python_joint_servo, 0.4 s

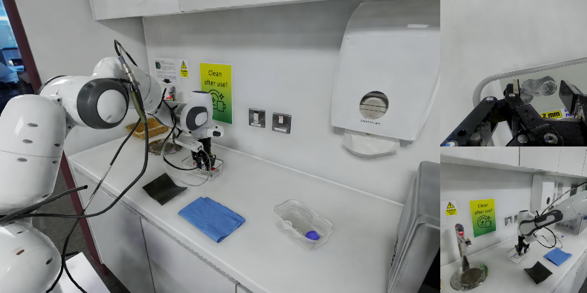R joints 13 29 0 -94 1 123 13, 652 161 25, -2 0 -100, 1 100 0, 51. Camera 46 -538 574, 65 63 -43, 69 -72 -2
arm.servo_j([0.231, 0.506, 0.007, -1.646, 0.022, 2.142, 0.229])
arm.gripper.move(0.051)

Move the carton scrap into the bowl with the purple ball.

arm.servo_j([0.231, 0.521, 0.008, -1.653, 0.012, 2.180, 0.210])
